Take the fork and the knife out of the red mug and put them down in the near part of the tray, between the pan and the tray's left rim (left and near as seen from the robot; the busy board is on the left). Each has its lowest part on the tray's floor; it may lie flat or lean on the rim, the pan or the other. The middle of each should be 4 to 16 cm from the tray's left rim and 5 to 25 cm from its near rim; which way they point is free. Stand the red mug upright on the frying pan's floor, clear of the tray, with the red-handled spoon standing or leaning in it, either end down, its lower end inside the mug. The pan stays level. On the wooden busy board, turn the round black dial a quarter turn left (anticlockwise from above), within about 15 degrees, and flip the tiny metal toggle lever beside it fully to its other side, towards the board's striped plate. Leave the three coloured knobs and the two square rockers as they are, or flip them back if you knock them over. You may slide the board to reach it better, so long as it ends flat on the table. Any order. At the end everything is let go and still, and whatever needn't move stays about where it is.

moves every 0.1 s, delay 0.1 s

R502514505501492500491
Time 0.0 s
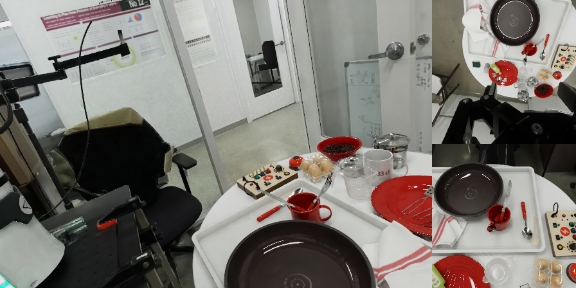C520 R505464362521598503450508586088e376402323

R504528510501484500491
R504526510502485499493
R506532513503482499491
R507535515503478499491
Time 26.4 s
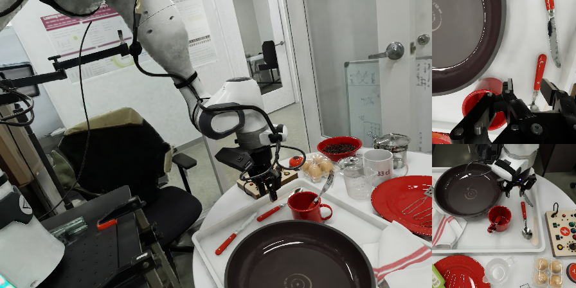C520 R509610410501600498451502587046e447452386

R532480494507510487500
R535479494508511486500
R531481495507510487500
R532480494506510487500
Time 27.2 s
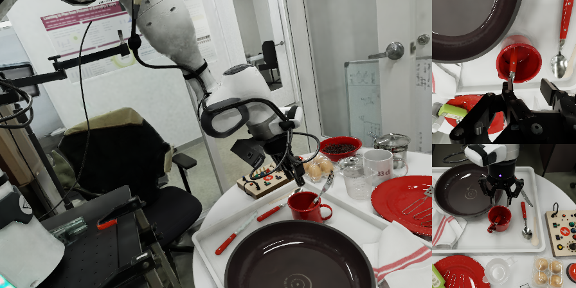C520 R529599405525597506470502595046e451450380

R517490501504507492500
R517490501503507492500
R515491501503506493500
R514492502503505493500
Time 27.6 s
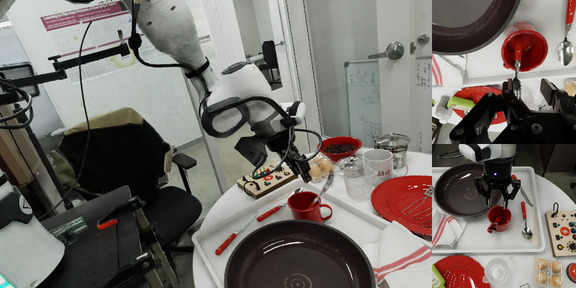C520 R534596404531595507475501597046e452449379

R514493502503505494500
R513494502503505494500
R513494503503504494500
R513494504503504494500
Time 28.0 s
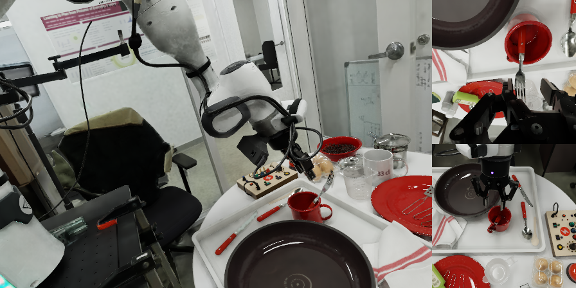C520 R536595403535593507478501598046e452449378

R511496505502503495500
R509497505502503496500
R507499505502502497500
R506499505502502497500
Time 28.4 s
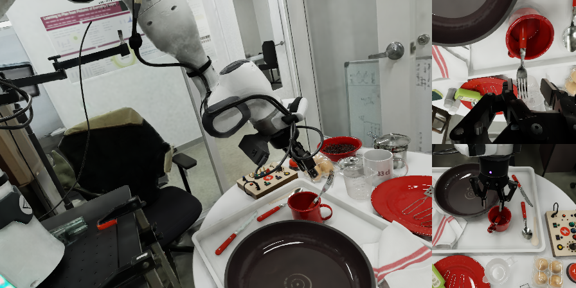C520 R538594403537593507480501598046e453449378

R506499505502502497500
R506499505502502497500
R505500505501502498500
R504502503
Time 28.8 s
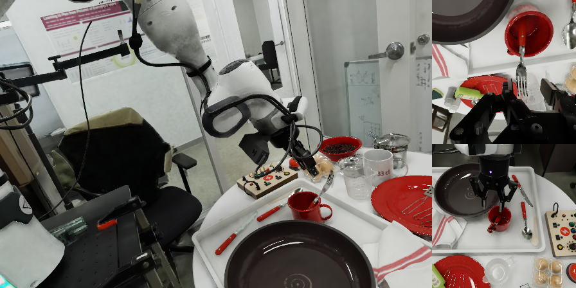C520 R539593403538592507481500598046e453449378

R503503502
R501504501
R500503501
R500502500
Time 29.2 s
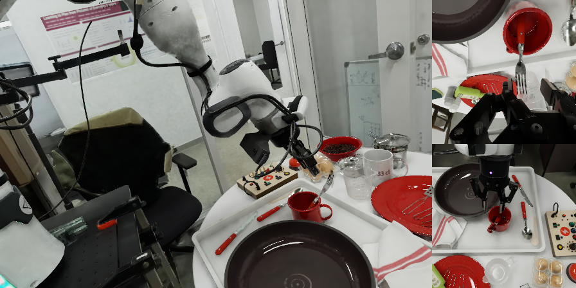C520 R539593404539592507482500598046e453450378

hold
hold
hold
hold
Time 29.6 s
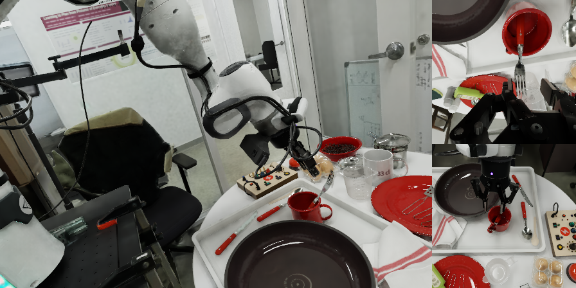C520 R539594404539592507482500598046e453451379

hold
hold
hold
hold
hold
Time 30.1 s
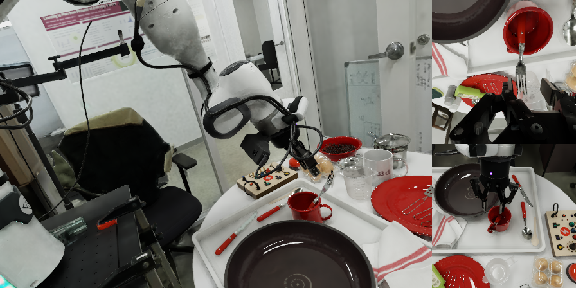C520 R540593404540592507482500598046e453451379

hold
R507513503
R514524505
R519531506
R517529505
R515528505
R514525506
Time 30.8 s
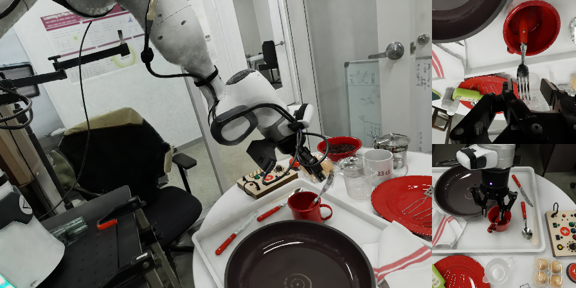C520 R543599404540591506482501598046e455457380

R513523506
R511520505
R510518504
R508516503
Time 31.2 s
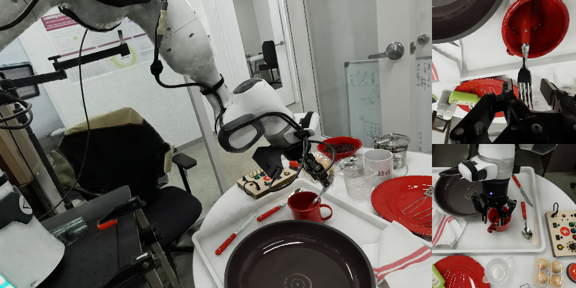C520 R546605405541591506483501598046e456463381

R508514503
R507513503
R507513503
R506512502
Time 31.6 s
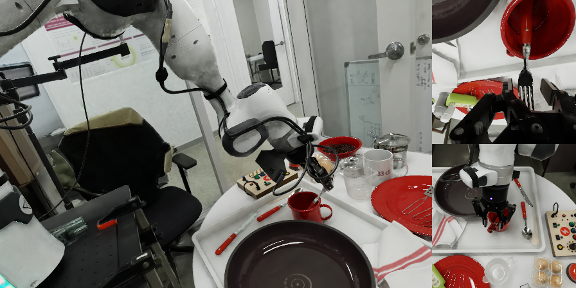C520 R548608406541591506483501598046e457467382

R504509501
R503507501
R502505501
R502504501
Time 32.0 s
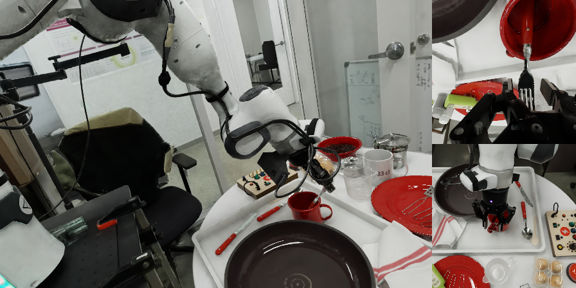C520 R549610406541591506483501598046e457469382

R501504501
R501503500
R501503499
R501502499
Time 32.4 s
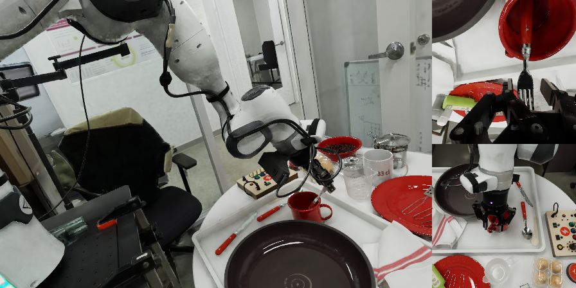C520 R549610406540592507482501598046e457470382

hold
hold
hold
R499499502
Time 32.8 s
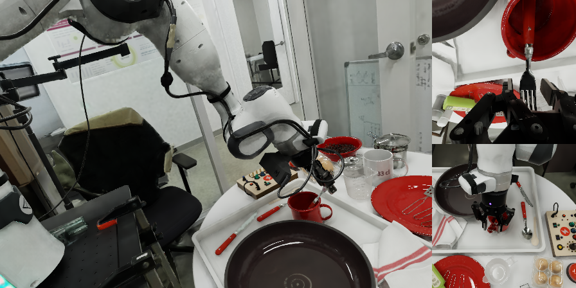C520 R549611406539592507482501598046e458470381

R499500502
R498500501
R498500501
hold
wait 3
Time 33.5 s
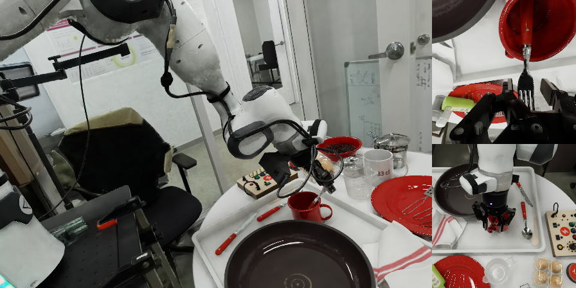C520 R549611406539592507482500598046e458470381

hold
R500499499500500499460
R500499499500500499460
R500499500500500499460
R500499500500500499467
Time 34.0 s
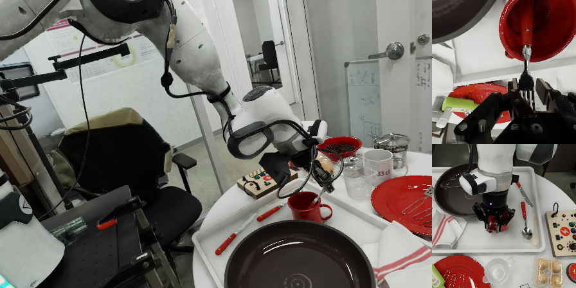C520 R549611406539592507482500598029e458470381

R500499499500500499476
R500499499500500499476
R500499499500500499476
hold
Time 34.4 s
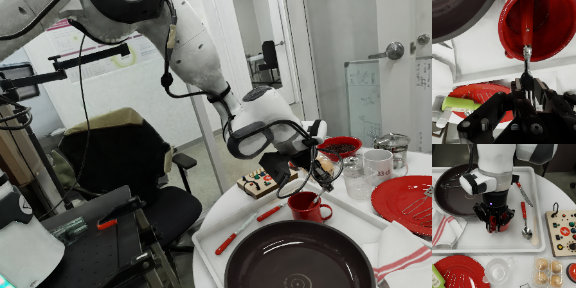C520 R549611407539592507482500598024e458470381

hold
hold
hold
R501492500
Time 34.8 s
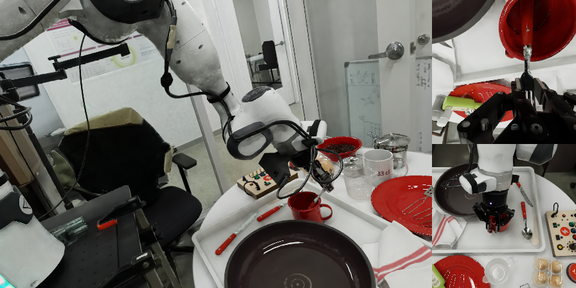C520 R549611406540591507482500598024e458470381

R503485500
R513469502499499501490
R522453503499499502490
R521436503498499510490
R516425505497499518490
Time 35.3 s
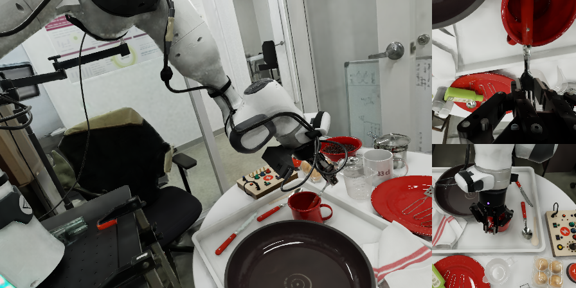C520 R554604406541591507482500598024e457466381

R507441506498500516490
R501460505499501511490
R495484503499502506490
R492500500498502504490
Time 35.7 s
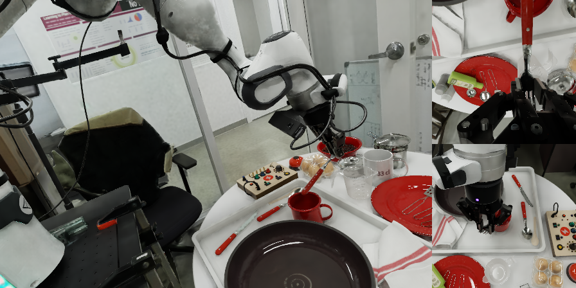C520 R558587408529595507480499598024e454455380

R492504500498501503490
R494502501498501502490
R497499501
R499498501
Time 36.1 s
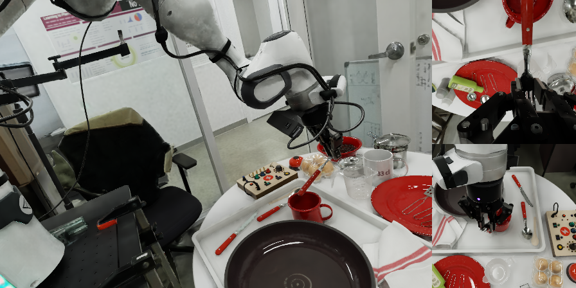C520 R556588408527596506481499598024e453455381

R500498500
hold
hold
hold
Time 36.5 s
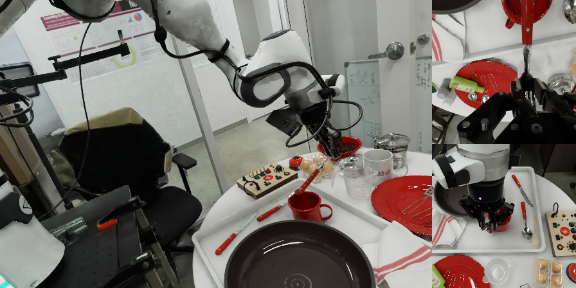C520 R556588408527596505482500598024e452455382

hold
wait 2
R487507501498499504490
R473514501496498507490
R463519501494497509490
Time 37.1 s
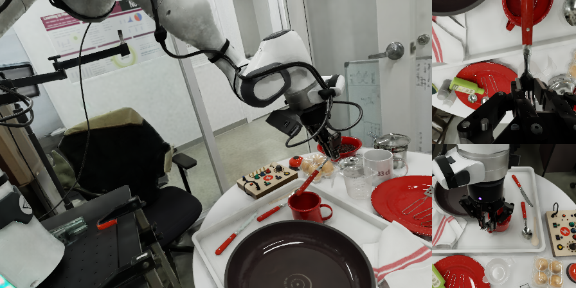C520 R555589407525597504481501598024e452455382

R471514500495498506490
R469515499495497506490
R466517498494497506490
R461521497493496508490
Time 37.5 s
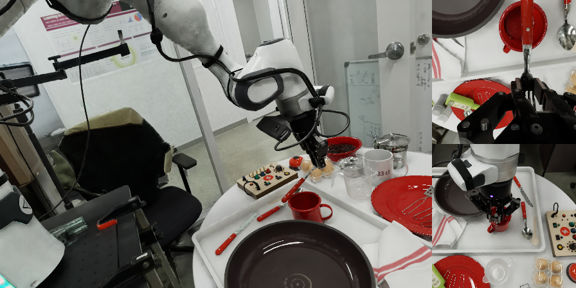C520 R545594408517599500478504597024e450455385

R471515497494497506490
R470516498494497506490
R468518498493497506490
R463521497493496507490
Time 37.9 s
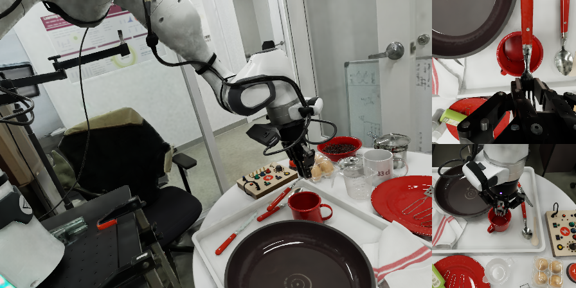C520 R534599408509599495474507596024e447455387

R473517498494497505490
R471518498494497505490
R469519498493497506490
R464522498492496508490
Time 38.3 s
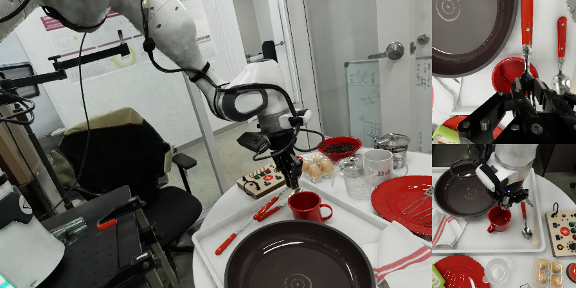C520 R524605407502599489470511595024e445457390

R462526499492495508490
R462529499492495508490
R463531499492495508490
R466534500492495507490
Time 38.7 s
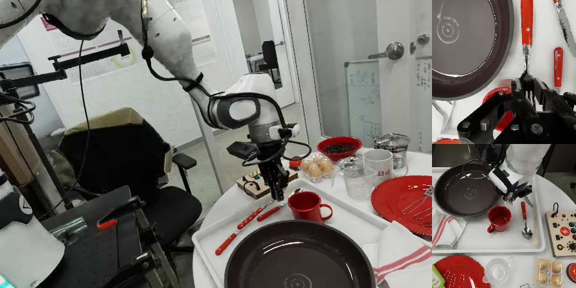C520 R512612407493598481464515592024e443460394

R470534502492495507490
R476532504494495506490
R483528506495496505490
R492526507498498503490
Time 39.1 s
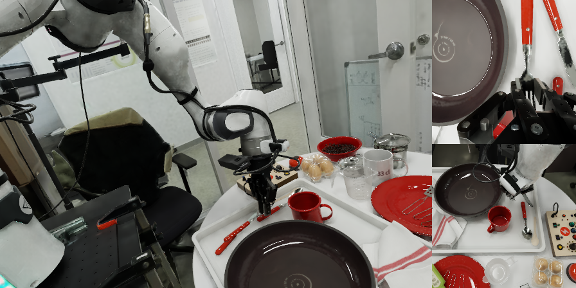C520 R501620405487595472458520588024e440466397

R498524507
R501522507
R502520507
R502519508
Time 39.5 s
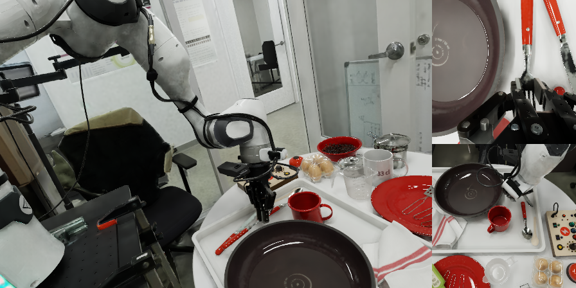C520 R499626404486594469456522587024e440471398

R502518509
R501517509
R501517509
R501516508
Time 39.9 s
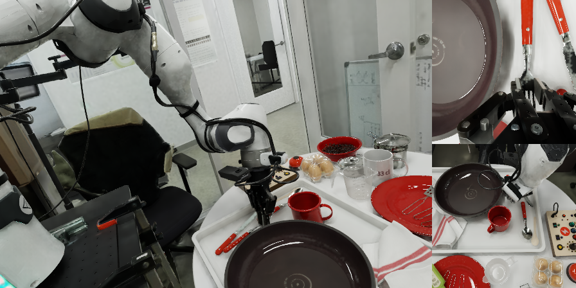C520 R499629405486594468456522587024e440474398

R502513508
R502510508
R502508509
R502507509
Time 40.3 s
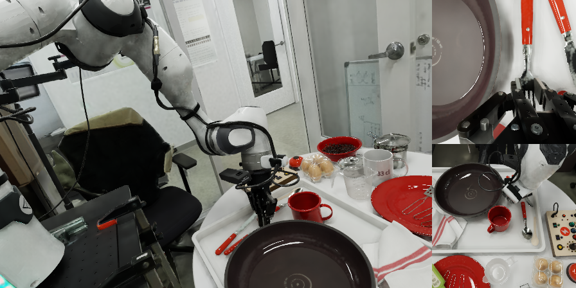C520 R499631404486594468456523587024e441476398

R501507509
R501506507
R501505504
R501503502
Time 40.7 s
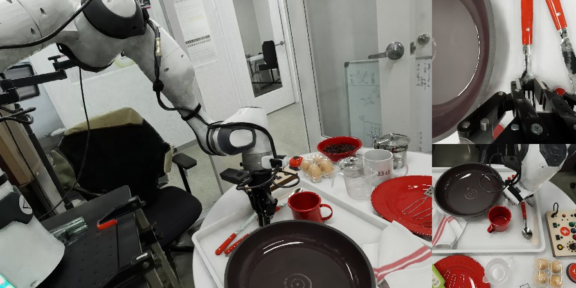C520 R499632406485594470456521587024e441477398

hold
hold
hold
R499499500500499500514
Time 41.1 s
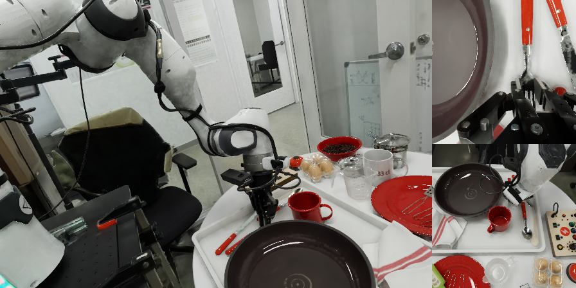C520 R500633407485594471456520588024e442477398

R499499500499499500513
R500499500499500500513
R500499500499500500506
hold
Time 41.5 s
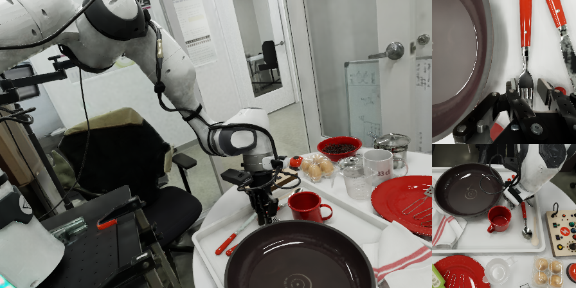C520 R500633407485594471456520588037e442477398

hold
hold
hold
hold
hold
